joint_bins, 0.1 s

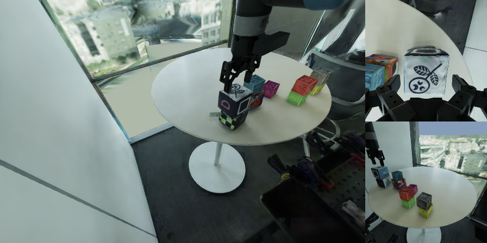R joints -170 -87 108 -112 -90 181, 459 218 181, 0 1 -100, -15 99 1, 85. Camera 151 532 460, 65 -23 -72, -42 -90 -10

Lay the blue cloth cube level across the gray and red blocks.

128 129 128 127 128 128 254
